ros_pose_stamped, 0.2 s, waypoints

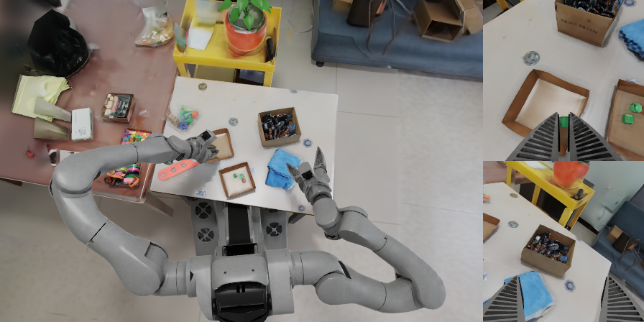R 378 -266 248, 79 0 -61, 30 -88 38, 119. L 495 79 94, 29 -36 -89, -83 -56 -5, 13. Camera 31 -15 1329, 31 -1 -95, -8 -100 -1
right_pose: {position: {x: 0.3782, y: -0.2657, z: 0.2476}, orientation: {x: 0.869, y: 0.224, z: 0.428, w: 0.108}}
right_gripper: {position: 0.1190}
left_pose: {position: {x: 0.4948, y: 0.0790, z: 0.0940}, orientation: {x: 0.855, y: -0.462, z: 0.221, w: 0.089}}
left_gripper: {position: 0.0130}

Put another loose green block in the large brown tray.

right_gripper: {position: 0.1196}
left_pose: {position: {x: 0.4015, y: 0.0046, z: 0.0785}, orientation: {x: 0.824, y: -0.522, z: 0.190, w: 0.114}}
left_gripper: {position: 0.0106}
